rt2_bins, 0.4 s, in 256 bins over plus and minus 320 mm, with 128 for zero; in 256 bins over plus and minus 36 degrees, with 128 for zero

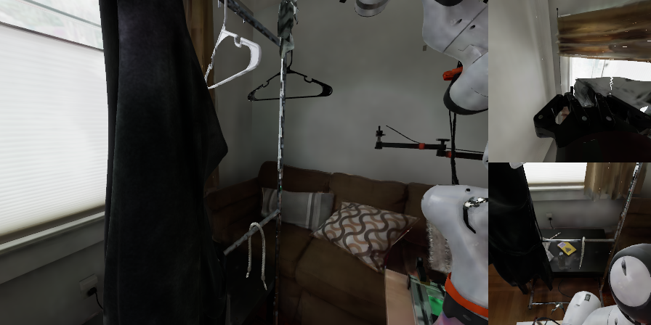R 521 -193 1396, 94 10 32, 32 2 -95, 36. Camera 219 591 840, 57 -80 -19, -82 -58 1

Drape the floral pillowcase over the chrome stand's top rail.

0 130 127 135 128 123 122 254
